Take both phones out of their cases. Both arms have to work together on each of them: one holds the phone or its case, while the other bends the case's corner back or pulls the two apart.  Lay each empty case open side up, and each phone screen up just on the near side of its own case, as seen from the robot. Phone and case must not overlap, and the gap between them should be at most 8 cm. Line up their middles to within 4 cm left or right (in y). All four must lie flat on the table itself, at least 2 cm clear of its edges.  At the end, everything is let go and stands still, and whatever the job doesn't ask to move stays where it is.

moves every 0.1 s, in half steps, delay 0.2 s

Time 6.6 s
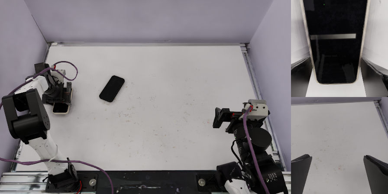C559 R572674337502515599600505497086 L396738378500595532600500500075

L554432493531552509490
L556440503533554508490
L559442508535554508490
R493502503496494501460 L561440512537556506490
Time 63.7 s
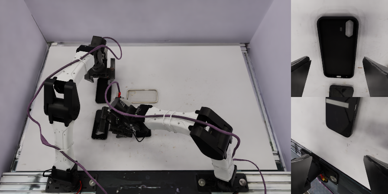C559 R457720334440577521579561505086 L444725403498594534600502502085

R542518505495504483500 L489442480
R532524503494504485500 L490460488
R525520506496504489500 L491464494
R521518510497504491500 L492464497507502497500
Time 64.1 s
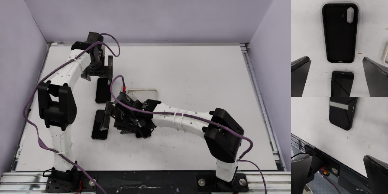C559 R462714335441578522580559505086 L443717399498594534600502501085

R519516509497504491500 L492464499507502497500
R519514509497504491500 L494464501507502497500
R517514509497504493500 L494472501507500497500
R511512506499504496500 L496484501
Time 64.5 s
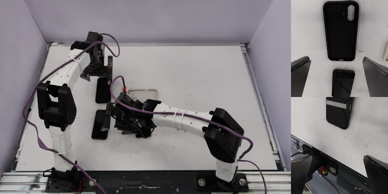C559 R463715335443579521581558504086 L442715399498594534600502501085

R506508503
R502508500 L502508498
R502506500 L504512499
R502506500 L502512498
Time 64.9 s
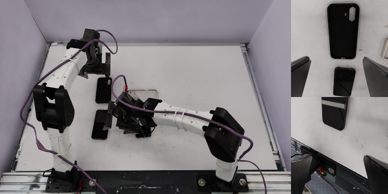C559 R464716335444580521582557503086 L441711399498593538600502501085

R500504500 L502512498
L502512500
L502512500
L500512500
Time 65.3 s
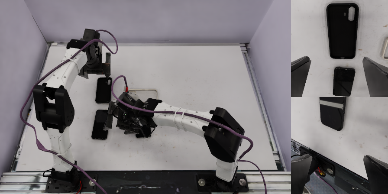C559 R465716336445581521583556502086 L441711399499593537600501501085

L500510500
L500508500
L502506502
L502504502
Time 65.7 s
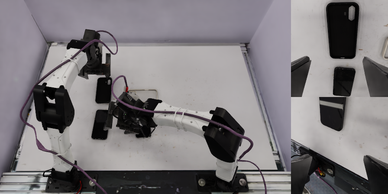C559 R465716336445581522583556502086 L441712399499593537600501501085

L502504500
L500506500
L500504500
L500504500
L500504500
L500504500
L500504500
L500504500
L500504500
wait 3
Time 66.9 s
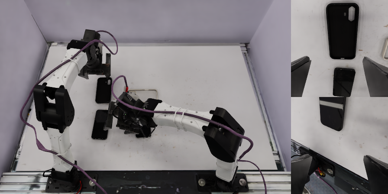C559 R465716336445581522583556502086 L441712399499593537600501501085

hold
hold
hold
hold
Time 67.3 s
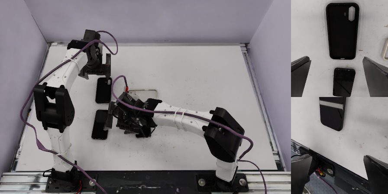C559 R465716336445581522583556502086 L441712399499593537600501501085

hold
hold
hold
hold
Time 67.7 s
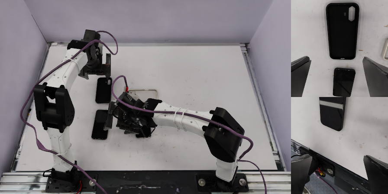C559 R465716336445581522583556502086 L441712399499593537600501501085

done
